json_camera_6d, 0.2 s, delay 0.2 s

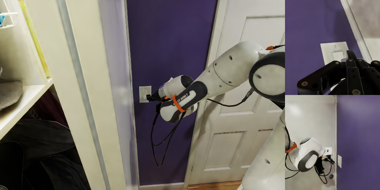R 48 31 969, -42 25 87, -90 0 -43, 0. Camera 603, -3 -86 -51
{"arm": {"position": [0.048, 0.031, 0.969], "rotation": [0.107, 0.969, -0.222, -0.902, 0.000, -0.433], "gripper": 0.000}}

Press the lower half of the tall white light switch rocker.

{"arm": {"position": [0.042, 0.017, 0.985], "rotation": [0.032, 0.984, -0.176, -0.895, -0.050, -0.443], "gripper": 0.000}}
